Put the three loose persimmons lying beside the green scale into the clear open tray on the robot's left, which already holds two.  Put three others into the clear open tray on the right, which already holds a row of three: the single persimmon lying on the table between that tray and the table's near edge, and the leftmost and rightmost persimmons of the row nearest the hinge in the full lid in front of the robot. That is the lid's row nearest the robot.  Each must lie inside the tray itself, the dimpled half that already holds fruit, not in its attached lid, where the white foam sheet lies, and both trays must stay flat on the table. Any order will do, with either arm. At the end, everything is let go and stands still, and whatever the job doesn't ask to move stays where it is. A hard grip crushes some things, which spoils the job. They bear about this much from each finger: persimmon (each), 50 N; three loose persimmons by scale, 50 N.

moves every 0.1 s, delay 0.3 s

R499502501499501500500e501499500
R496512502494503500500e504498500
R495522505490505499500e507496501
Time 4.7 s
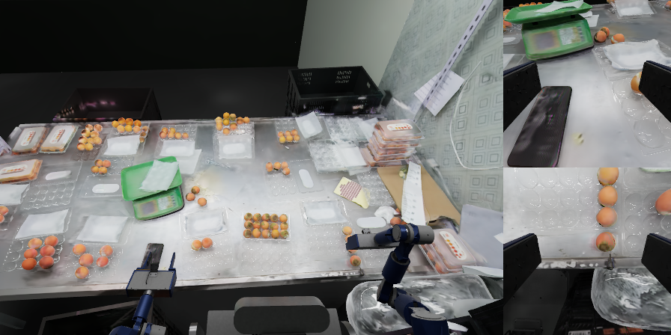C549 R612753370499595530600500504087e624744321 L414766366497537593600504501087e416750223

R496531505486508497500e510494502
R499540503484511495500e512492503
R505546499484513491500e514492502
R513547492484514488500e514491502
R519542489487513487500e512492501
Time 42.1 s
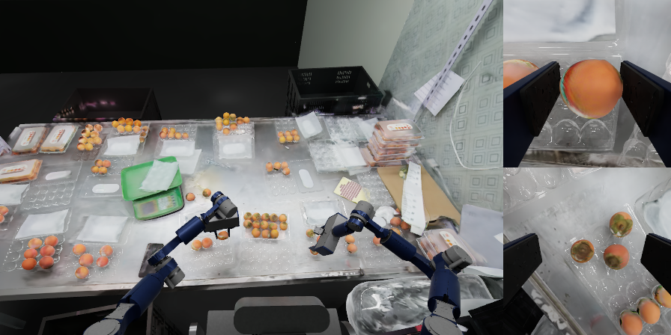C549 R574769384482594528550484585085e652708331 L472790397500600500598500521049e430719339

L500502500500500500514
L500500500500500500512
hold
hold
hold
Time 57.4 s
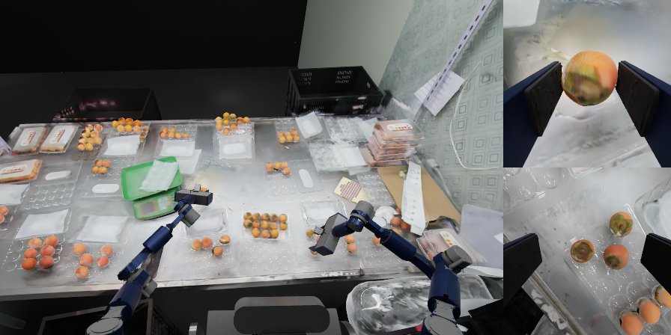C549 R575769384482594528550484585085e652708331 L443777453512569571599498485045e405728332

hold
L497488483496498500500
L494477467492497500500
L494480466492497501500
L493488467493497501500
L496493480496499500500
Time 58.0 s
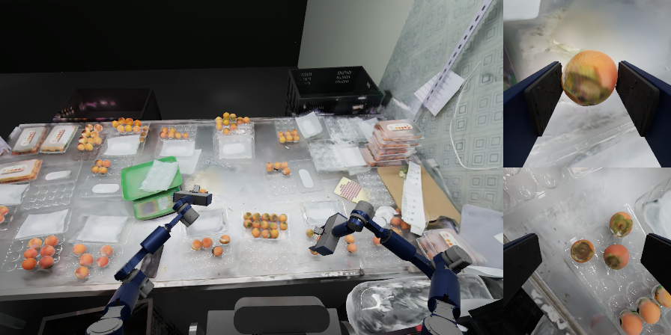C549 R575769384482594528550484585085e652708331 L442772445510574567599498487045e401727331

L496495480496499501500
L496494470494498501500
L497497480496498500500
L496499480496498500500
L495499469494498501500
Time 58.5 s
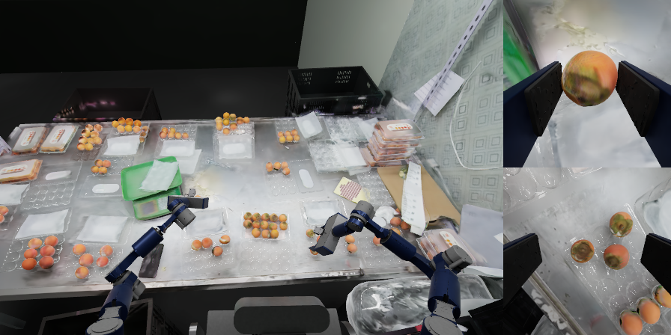C549 R575769384482594528550484585085e652708331 L440767431507580559600498491045e396726329

L497500479496499501500
L497503479496498500500
L495504469494497500500
L496503479496499500500
L497505480496499500500
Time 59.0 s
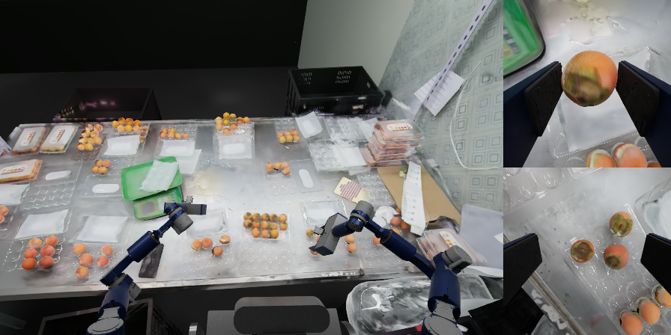C549 R575769384482594528550484585085e652708331 L438766419505585553600497495045e392727327

L496507470493498501500
L497505479495499501500
L497507480496499500500
L495510471494497500500
L497508480496498501500
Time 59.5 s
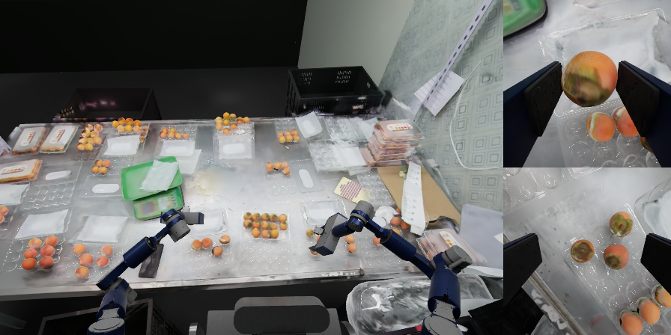C549 R575769384482594528550484585085e652708331 L437769405503590544600498498045e390729324

L498509481496499501500
L496512472494498500500
L497509480496499500500
L497510481496499500500
L496515473494498501500
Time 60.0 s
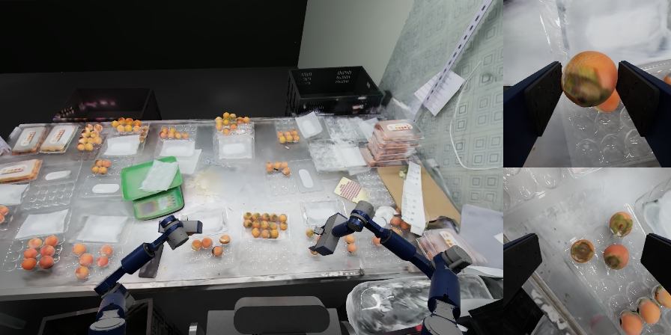C549 R575769384482594528550484585085e652708331 L435774392501593536600498502045e388732321

L497511481495498501500
L497512482495498500500
L496517474494498500500
L498513482496499500500
L499519491498499500500
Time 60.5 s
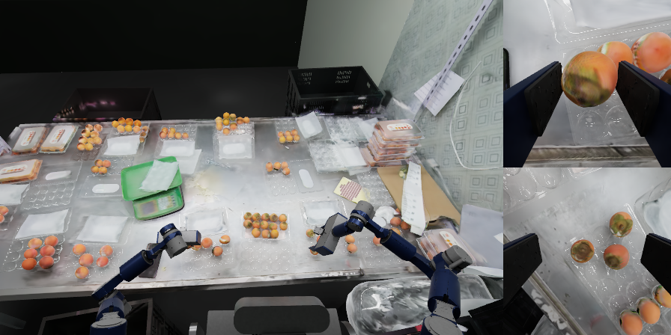C549 R575769384482594528550484585085e652708331 L434780382500596528600499506045e387735316

L499529492498499501500
L499521495
L500507498
L500502500500500500514
L500501500500500500512
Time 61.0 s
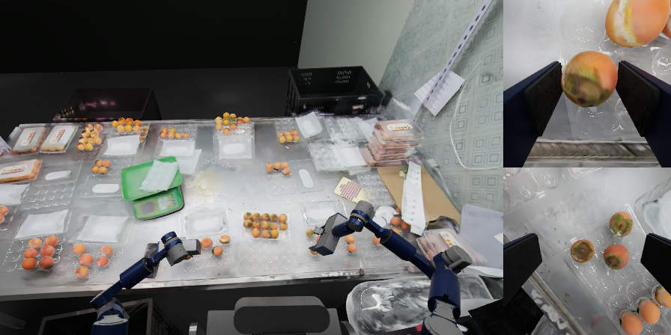C549 R575769384482594528550484585085e652708331 L433791374498598521600500507046e386738312

hold
hold
hold
hold
L500479500
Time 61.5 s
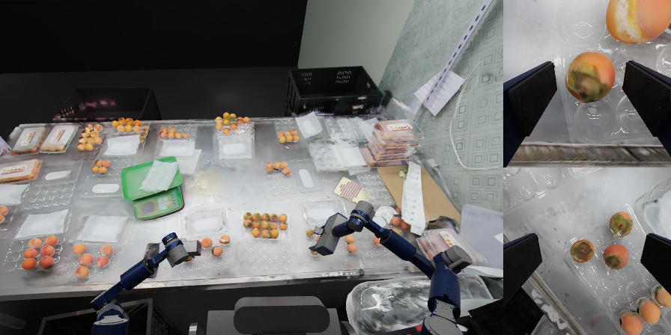C549 R575769384482594528550484585085e652708331 L433791375498598522600500507058e386738313

L500458500
L501450502500500499529
L500450501500500500529
L500472501501500500508
L501494501
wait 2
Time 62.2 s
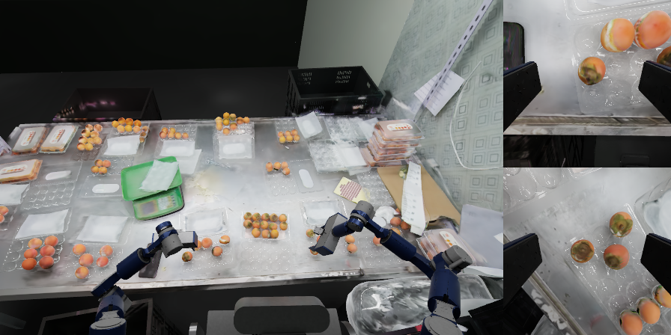C549 R575769384482594528550484585085e652708331 L432770375498597523600500508086e387732320

hold
hold
hold
hold
hold
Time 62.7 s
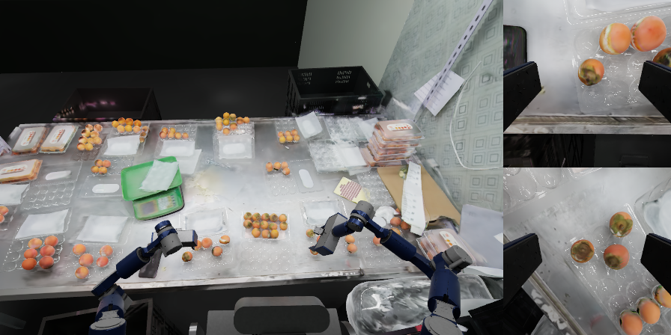C549 R575769384482594528550484585085e652708331 L432770375498597522600500508086e387731320

hold
hold
hold
hold
hold
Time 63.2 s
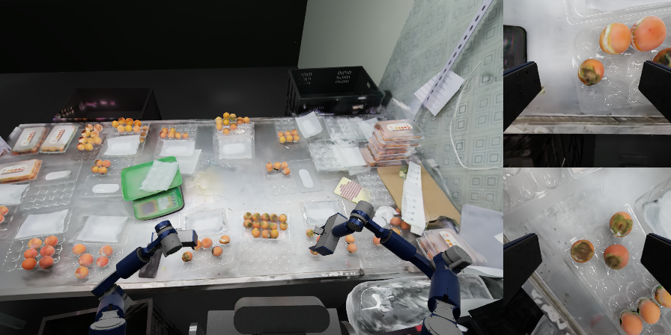C549 R575769384482594528550484585085e652708331 L432770375498597522600500508086e387731320

hold
hold
hold
hold
hold
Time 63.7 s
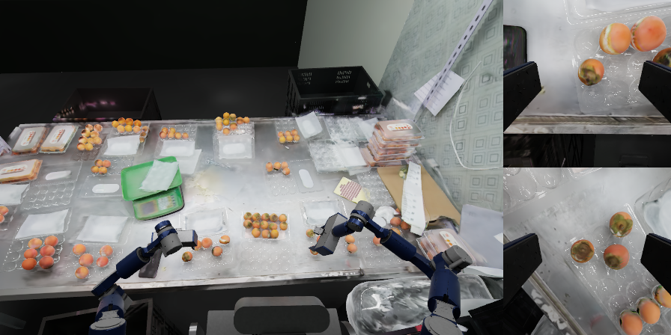C549 R575769384482594528550484585085e652708331 L432770375498597522600500508086e387731320

done
